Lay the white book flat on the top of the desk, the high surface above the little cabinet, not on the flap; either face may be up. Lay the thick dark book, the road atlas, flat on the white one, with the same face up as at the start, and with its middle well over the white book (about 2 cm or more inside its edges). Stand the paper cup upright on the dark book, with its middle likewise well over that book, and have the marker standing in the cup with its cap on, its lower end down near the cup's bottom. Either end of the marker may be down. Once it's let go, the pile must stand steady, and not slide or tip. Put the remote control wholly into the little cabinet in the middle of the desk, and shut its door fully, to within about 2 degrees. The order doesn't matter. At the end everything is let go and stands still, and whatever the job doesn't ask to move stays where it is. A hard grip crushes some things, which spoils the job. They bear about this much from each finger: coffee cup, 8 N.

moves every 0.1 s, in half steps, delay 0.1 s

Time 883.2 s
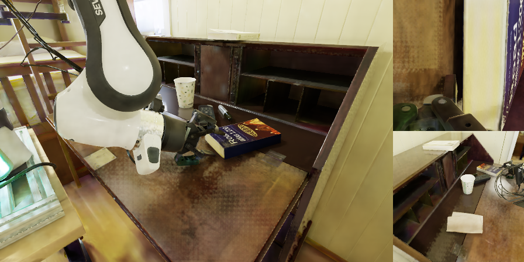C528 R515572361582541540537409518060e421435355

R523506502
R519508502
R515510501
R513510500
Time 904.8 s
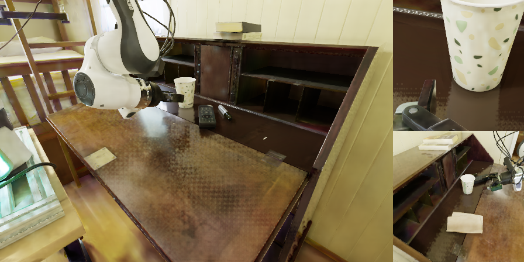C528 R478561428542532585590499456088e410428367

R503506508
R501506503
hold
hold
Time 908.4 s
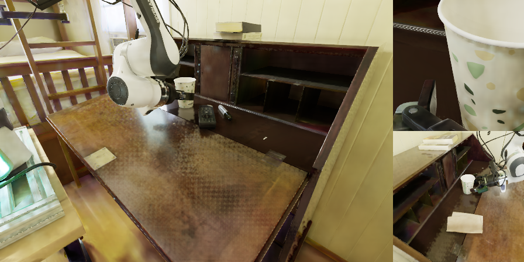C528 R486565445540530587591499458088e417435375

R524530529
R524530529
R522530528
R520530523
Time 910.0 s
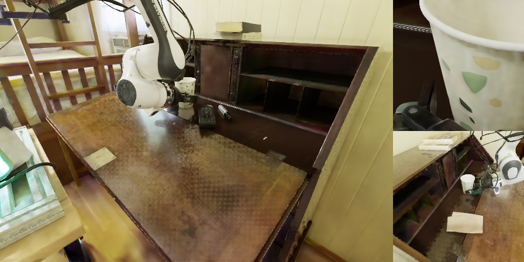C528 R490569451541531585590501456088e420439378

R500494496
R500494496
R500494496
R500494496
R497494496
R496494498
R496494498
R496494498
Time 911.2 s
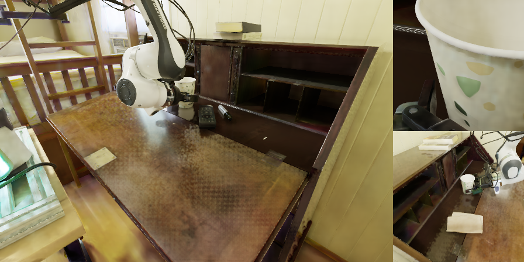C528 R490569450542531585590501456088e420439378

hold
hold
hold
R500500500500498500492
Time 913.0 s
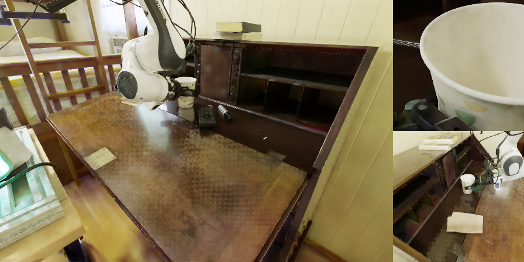C528 R492559451541531586590501457079e414434376

R483428498
R478470500
R479500501
R483514503
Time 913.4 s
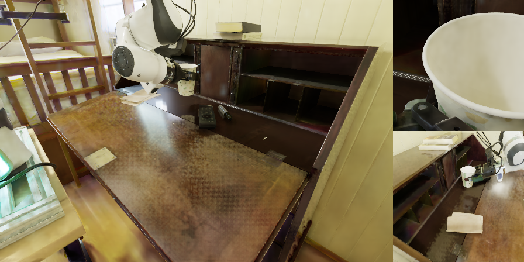C528 R490549450541531586590501457079e407428372

R489512504
R497506505
R503502504
R505500503
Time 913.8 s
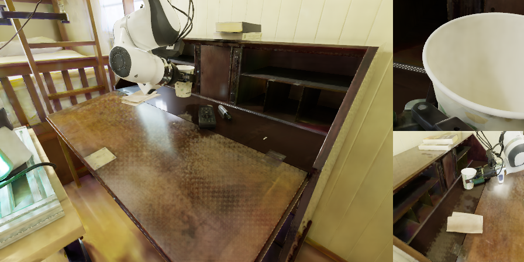C528 R489550450540532586590501457079e406428372

R506500501
R508500502
R508500502
R508500502
R506500501
R506500501
R504502500
hold
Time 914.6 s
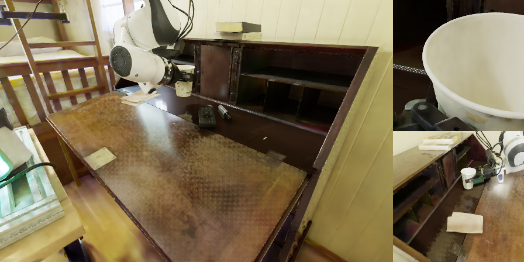C528 R489549450540532586590501457079e407428372

hold
hold
hold
hold
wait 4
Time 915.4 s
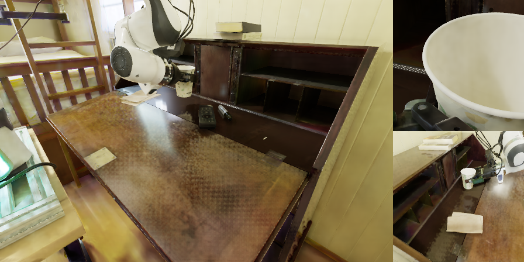C528 R490550450541532586590501457079e407428372

R503452499501504498500
R505406498
R506362496500506500500
R503328495500508500500
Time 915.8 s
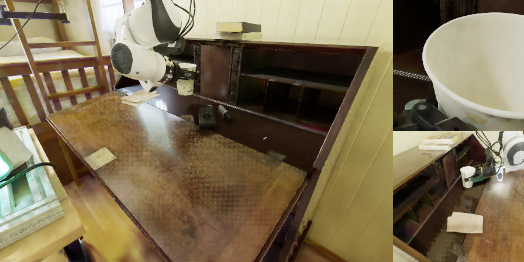C528 R493541451544531584589499454079e401425370

R496314494501508503500
R486360493
R480368490
R480372490500500504500
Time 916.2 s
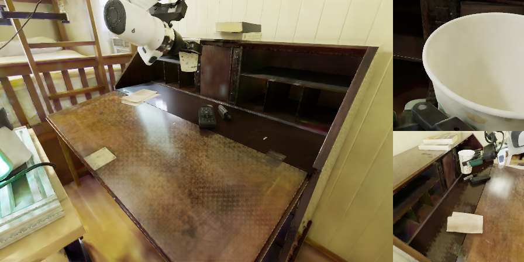C528 R495520451548530583587499450079e389420365

R484362488500502504500
R488346492498504504500
R490336493499504502500
R500344500499504502500
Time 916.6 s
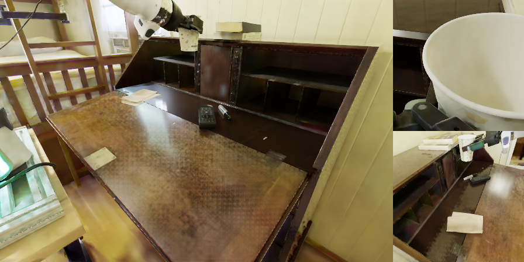C528 R496501450550531581585499448079e379417360

R512360503501504503500
R537392515500506504500
R559418526500506504500
R576452536498506504500
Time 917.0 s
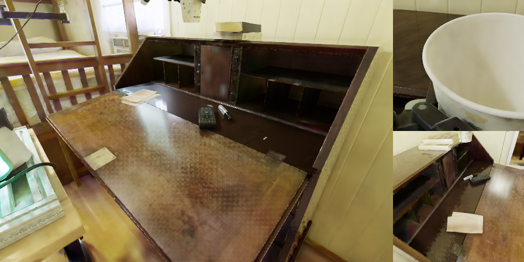C528 R500481451553529580584499445079e374417357

R588480544497504505500
R592500549497504505500
R599510552496504505500
R601512553496504505500
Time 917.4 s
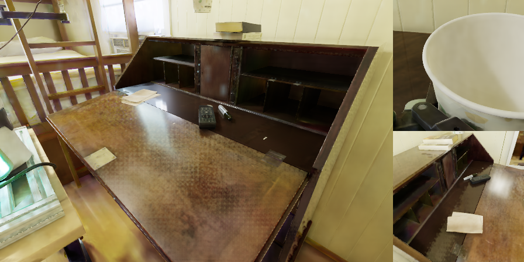C528 R511477456555529578582500443079e381418362

R603510554496504503500
R579506543
R582504542
R584502542498504504500
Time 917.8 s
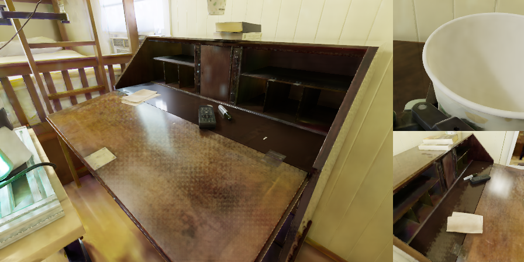C528 R524479462556530577581500442079e393422369

R594498545
R578498537
R580504541497504501500
R586506543497506501500
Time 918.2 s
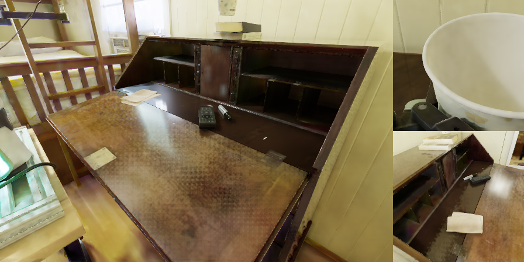C528 R534479467557530577580500440079e401426373

R586504543497506501500
R568518535
R549534523
R529542514
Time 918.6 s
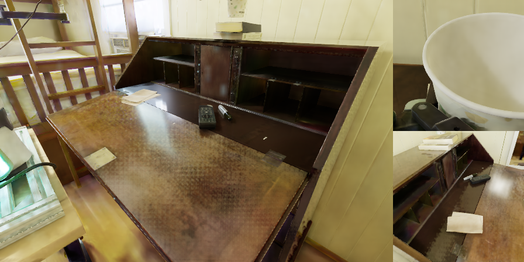C528 R542481471558531575579500439079e408430378

R519540507
R513530504
R511518501
R509512500
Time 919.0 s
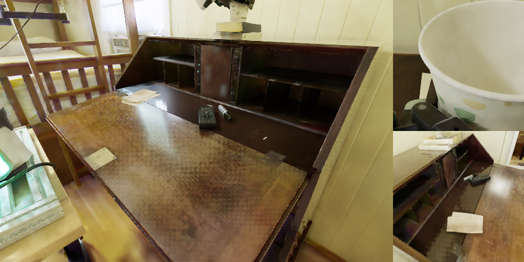C528 R544489472558532575579501438080e411433380

R509508500
R507510499
R507512499
R507514499
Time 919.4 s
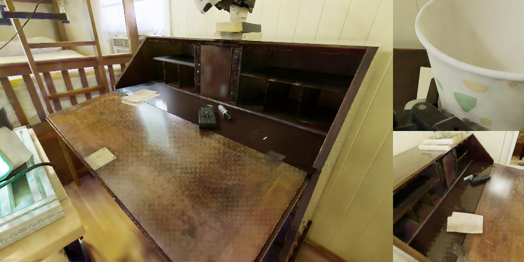C528 R544491472558532575579501438080e411434380

R507512499
R507506499
R507500499
R507494499502498496508
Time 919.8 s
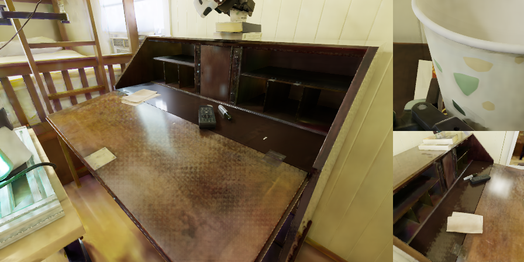C528 R544493472559532574578501438080e412434381

R507492499502498496508
R506492501501498498506
R504494502
R500498504
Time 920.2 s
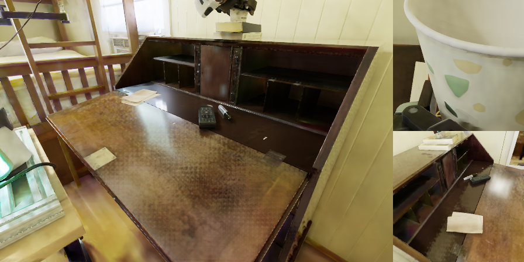C528 R545492472559531575578500438088e412434381

R498502504
R498504504
hold
hold
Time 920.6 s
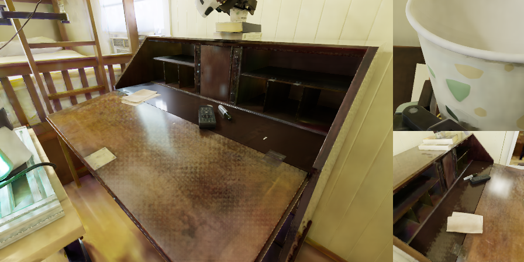C528 R545492472558531575579500438088e412434381

hold
hold
hold
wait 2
R489498490
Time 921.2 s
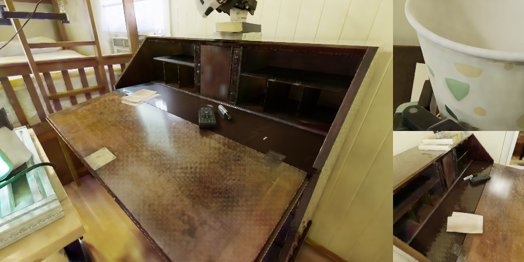C528 R545492472558532575579500439088e412434381

R478498481
R466498468
R455496456
R445492445
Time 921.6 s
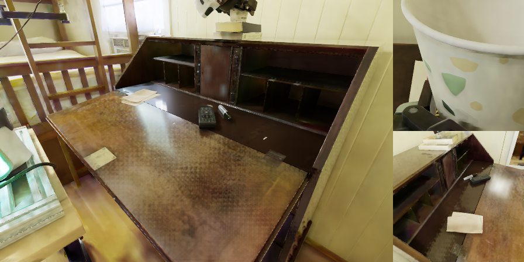C528 R544493471558532575579500438088e411433380

R439486438
R430484429501496498500
R423484421499494497500
R414486412494488499500
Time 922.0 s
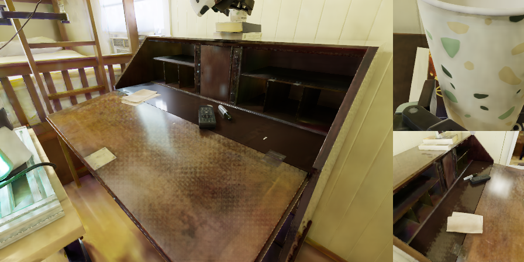C528 R538492463557533575579500439088e405428375

R405488408491482500500
R399488405486478502500
R408492423489482504500
R408498423489480504500
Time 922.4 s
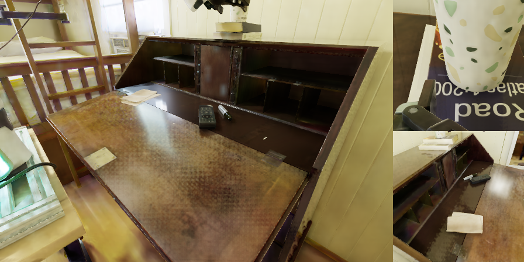C528 R531491453551537577584497446088e399424369

R407506422488476506500
R410512419486476506500
R422532418484474506460
R433550421484472506460
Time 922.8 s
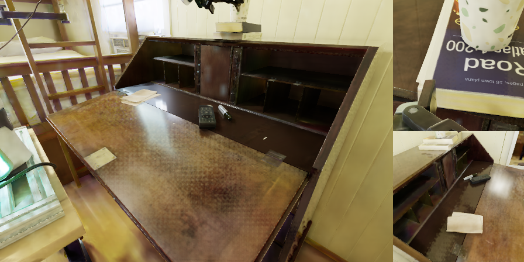C528 R522493442540545580590495457080e393421364

R446554436487476505461
R463568447487478505471
R477576460487478505480
R490588466486476502490
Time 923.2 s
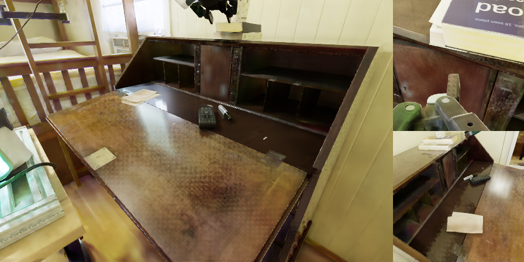C528 R518503434530553580595496468046e394421362

R496574476488480501500
R505576476489478499500
R512574475489476499500
R516580472489474499500
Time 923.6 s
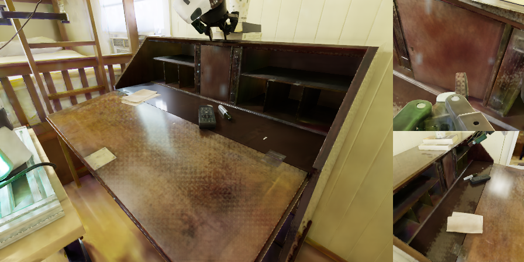C528 R518514430522558578597497476045e399423363

R516566476492478498500
R518570477492478498500
R518574477492476498500
R518580476490474497500
